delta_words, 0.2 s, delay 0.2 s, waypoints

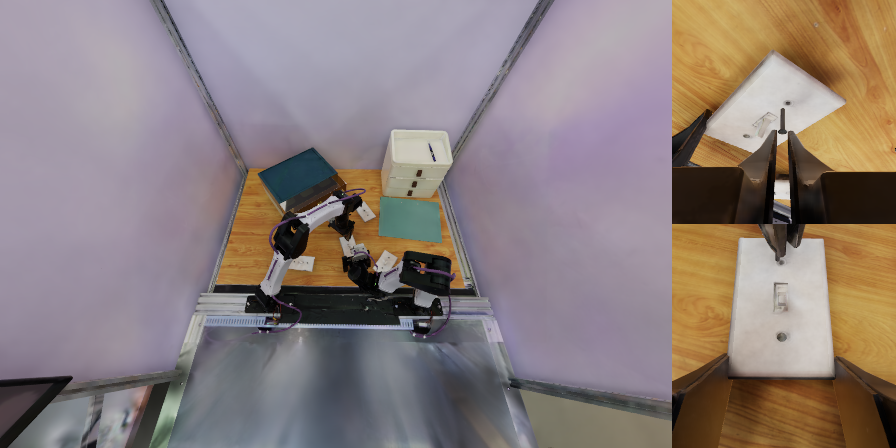R 72 929 370, -25 33 91, 96 -1 27, 69. L 48 892 448, -2 100 -4, 59 4 80, 5. Camera 954, 0 86 50, 100 0 0

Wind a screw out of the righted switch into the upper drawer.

R right 0 tipaway 0 close 13 L right 1 up 11 away 1 tipaway 1 tipright 1 close 5
